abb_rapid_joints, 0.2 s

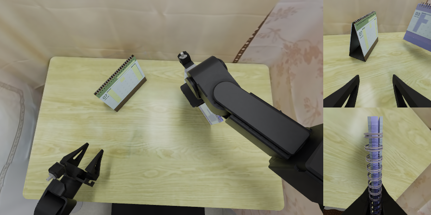R joints -86 20 98 -67 -80 -18 84, 579 -143 203, 10 -19 -98, 50 -84 21, 11. L joints -5 -15 4 115 30 -14 -43, 411 196 149, 86 -38 -34, -36 -92 14, 54. Camera 431 -21 671, 22 0 -98, 0 -100 0
T_ROB_R: MoveAbsJ [-86.0,20.0,98.0,-67.0,-80.5,-18.1,83.8], vmax, fine, tool0;
T_ROB_R: g_MoveTo 11.4;
T_ROB_L: MoveAbsJ [-5.3,-14.7,3.6,114.8,29.6,-13.5,-42.6], vmax, fine, tool0;
T_ROB_L: g_MoveTo 53.6;

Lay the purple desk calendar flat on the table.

T_ROB_R: MoveAbsJ [-87.5,23.9,97.2,-77.4,-87.3,-11.3,81.7], vmax, fine, tool0;
T_ROB_R: g_MoveTo 0.0;
T_ROB_L: MoveAbsJ [-6.9,-20.7,4.7,113.6,40.8,-21.2,-42.0], vmax, fine, tool0;
T_ROB_L: g_MoveTo 55.3;
